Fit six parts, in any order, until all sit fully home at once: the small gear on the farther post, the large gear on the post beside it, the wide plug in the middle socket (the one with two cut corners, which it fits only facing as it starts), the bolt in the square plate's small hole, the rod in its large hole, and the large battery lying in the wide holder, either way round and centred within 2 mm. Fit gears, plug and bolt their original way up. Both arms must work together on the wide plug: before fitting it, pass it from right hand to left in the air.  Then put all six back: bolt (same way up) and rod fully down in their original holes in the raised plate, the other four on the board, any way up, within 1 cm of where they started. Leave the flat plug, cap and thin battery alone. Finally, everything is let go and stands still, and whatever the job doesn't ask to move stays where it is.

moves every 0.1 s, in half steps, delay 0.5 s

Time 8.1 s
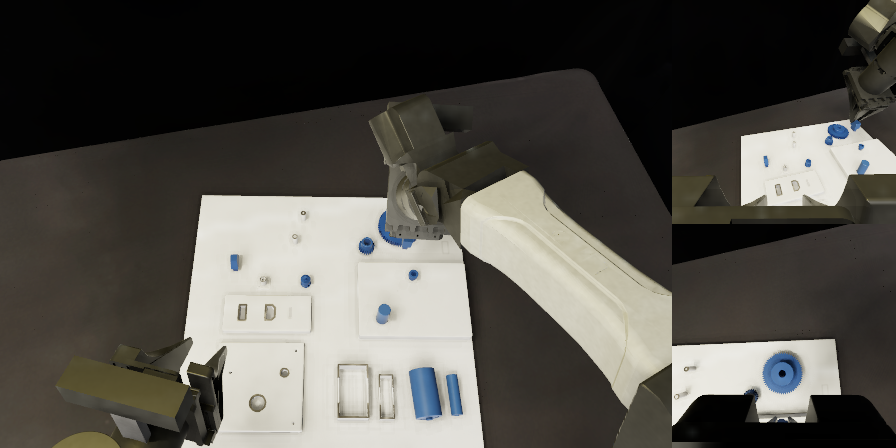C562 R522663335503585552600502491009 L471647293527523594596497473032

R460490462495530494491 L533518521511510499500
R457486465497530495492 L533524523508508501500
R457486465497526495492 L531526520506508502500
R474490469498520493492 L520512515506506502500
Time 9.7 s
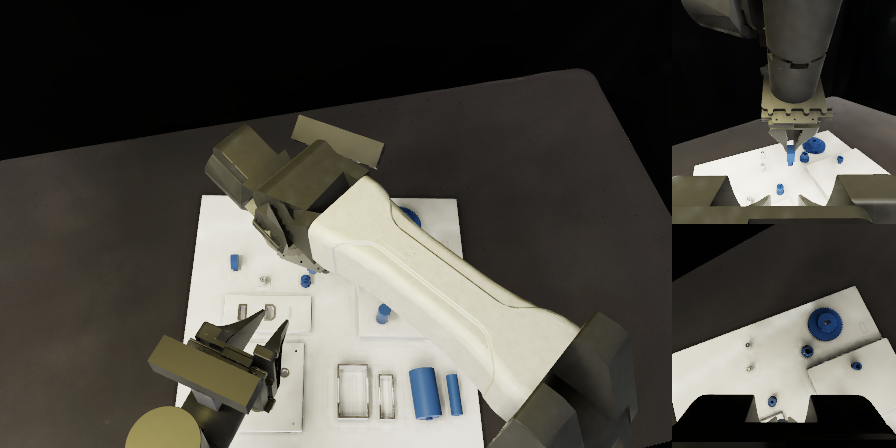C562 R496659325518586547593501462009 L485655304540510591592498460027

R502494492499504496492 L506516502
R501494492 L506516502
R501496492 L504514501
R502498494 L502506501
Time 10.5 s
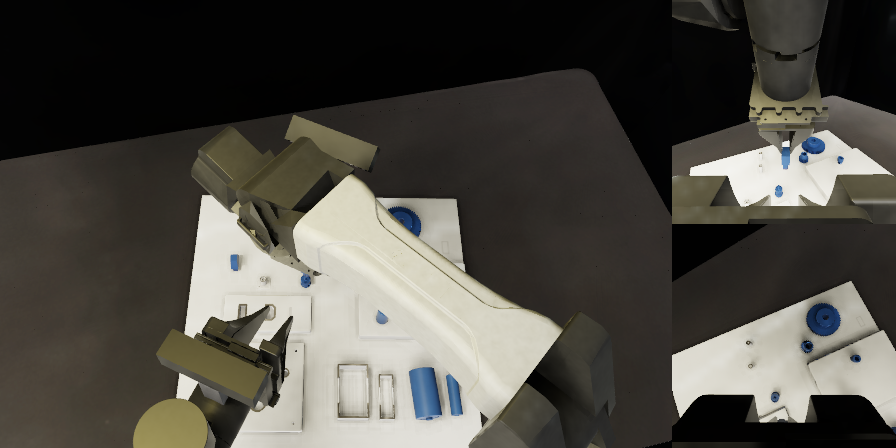C562 R495658323521586546591500459009 L486656305540511591591499459027

hold
L509504518
L518508535499500497500
L525508546
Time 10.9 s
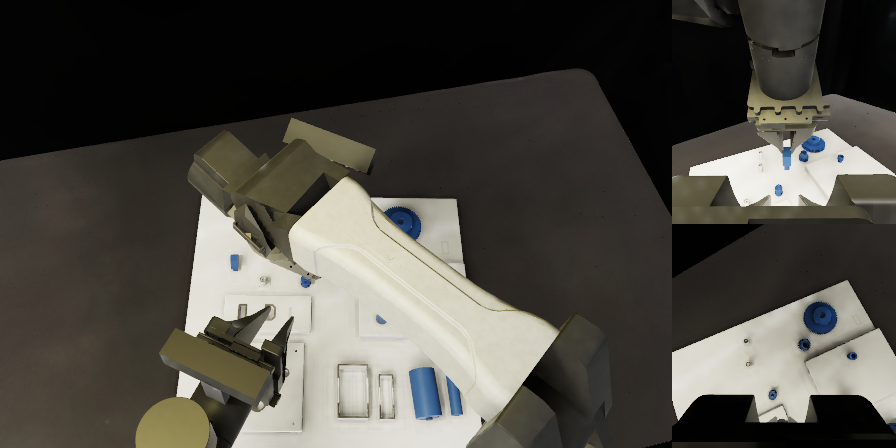C562 R495658323522586546591498458009 L486656305541511591591500459027

L522506543
L516502536
L509500526
L503500522501496496500
L503500518
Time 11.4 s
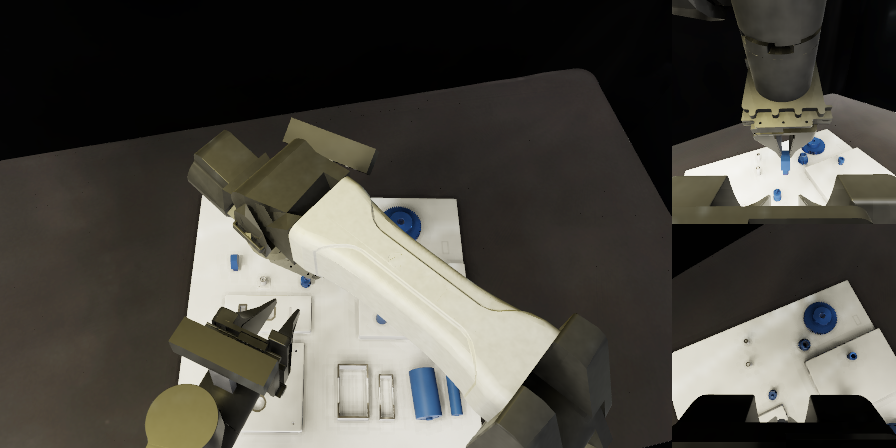C562 R495658323522586546591499458009 L489658310542512590591500458027

L502502520
L503502518
L501502515
L501502515
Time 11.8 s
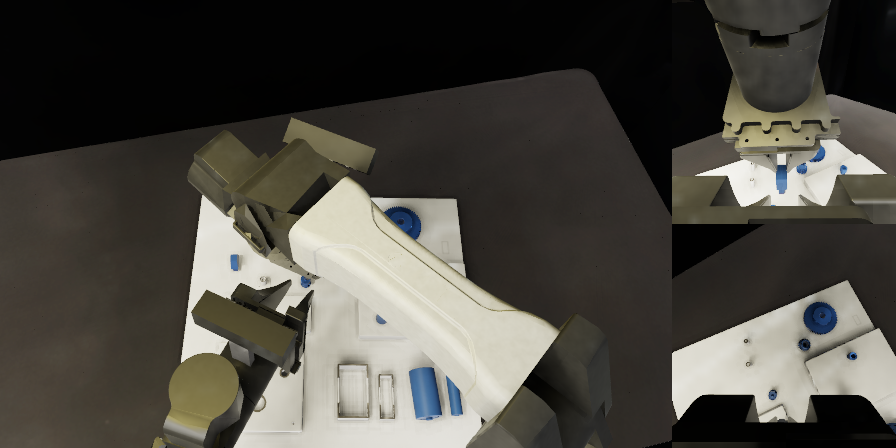C562 R495658323522586546591499458009 L492658315543511590590500457027

L501502517499496496500
L498502512497496497500
L496504507497496497500
L495504503497496497500
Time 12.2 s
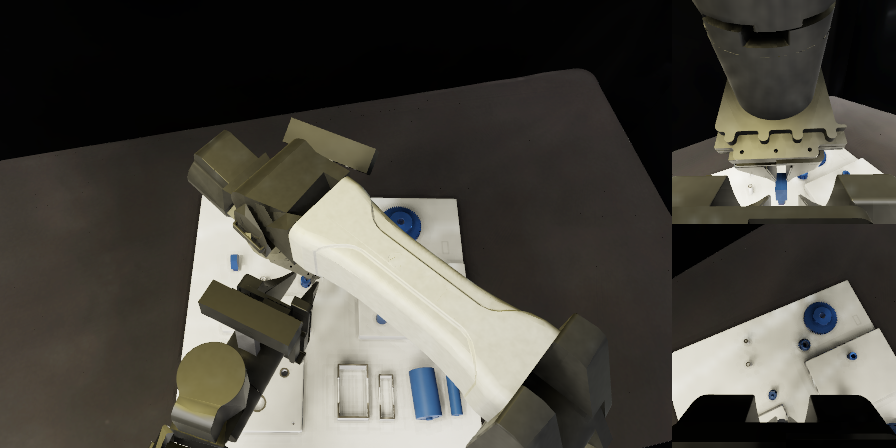C562 R495658323522586546591499458009 L493658317543511590590500457027

L494506500497496497500
L494506500497496497500
L494506500497496497500
L494506500497496497500
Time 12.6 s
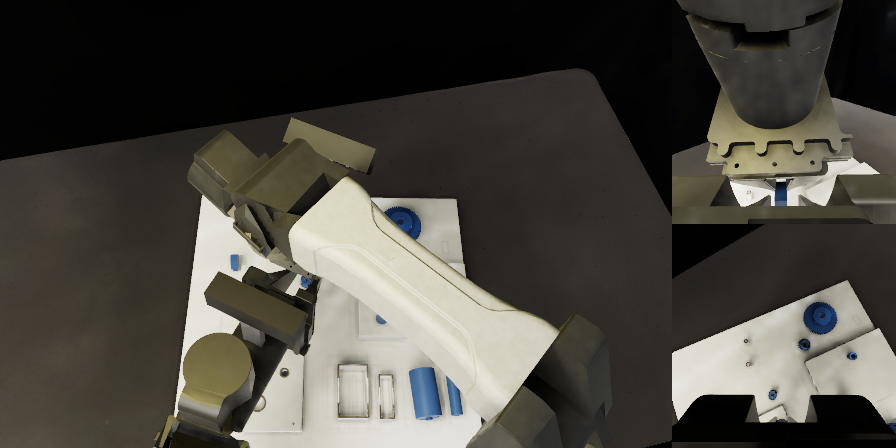C562 R495658323522586546591499458009 L494658319543510590590500457027

L494506500
L494506500
L496506501
L496504499
L498504499
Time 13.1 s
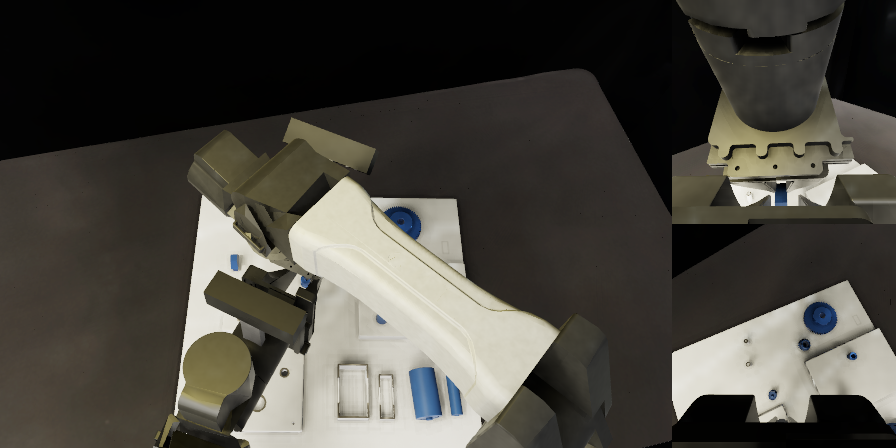C562 R495658323522586546591499458009 L494658319543510590590499457027

hold
hold
L499502497499500502474
L499502497500500500474
